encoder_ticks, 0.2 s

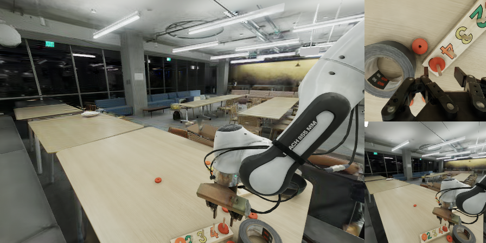R joints -13 -2 33 -149 -1 148 99, 408 150 59, -1 -1 -100, 98 22 -1, 53. Camera 210 557 539, 67 -69 -27, -72 -70 -1
1903,2026,2427,347,2034,3735,3171,53

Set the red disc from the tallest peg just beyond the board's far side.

1898,2059,2426,339,2000,3773,3197,53
